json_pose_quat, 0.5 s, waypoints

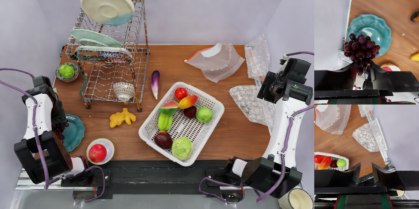R 260 -420 253, 58 -25 -77, -40 -91 0, 38. L 191 431 119, 8 28 -96, 39 -89 -23, 36. Camera -171 13 954, 49 -1 -87, 0 -100 1
{"right": {"position": [0.260, -0.420, 0.253], "rotation": [0.068, 0.922, -0.195, 0.329], "gripper": 0.038}, "left": {"position": [0.191, 0.431, 0.119], "rotation": [0.132, -0.970, -0.194, -0.067], "gripper": 0.036}}

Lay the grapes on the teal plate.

{"right": {"position": [0.260, -0.421, 0.253], "gripper": 0.037}, "left": {"position": [0.201, 0.436, 0.102], "rotation": [0.121, -0.974, -0.176, -0.078], "gripper": 0.000}}
